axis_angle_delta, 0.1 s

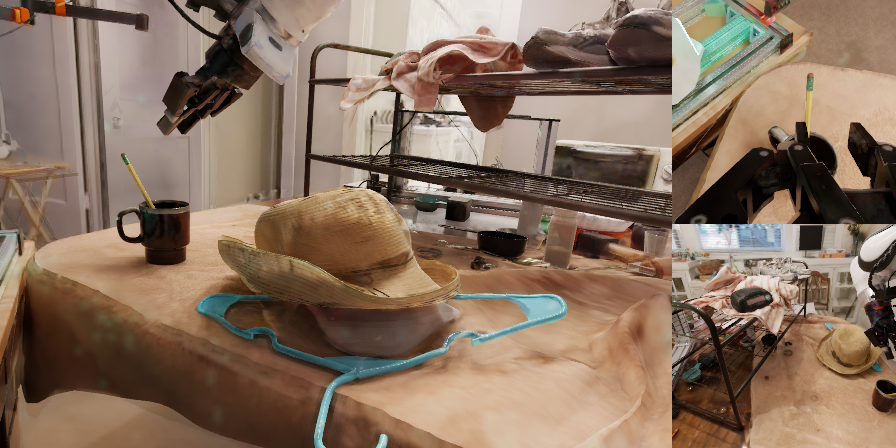R 310 45 211, -51 52 -69, 71 70 0, 36. Camera 203 -667 240, 46 86 -23, 89 -46 7

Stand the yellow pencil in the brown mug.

position: 0.1 -0.4 0.2; rotation: 0.23 0.95 -0.19 0.5; gripper: 3.6
